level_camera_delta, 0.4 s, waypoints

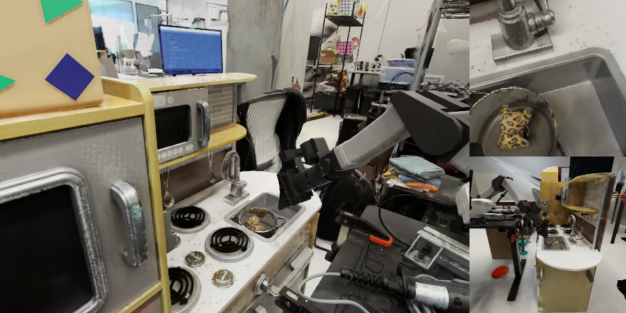R 174 445 699, -49 67 55, 80 9 60, 35. Camera 562, 1 38 93, 100 -3 0

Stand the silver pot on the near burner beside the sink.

R473549539509501507501
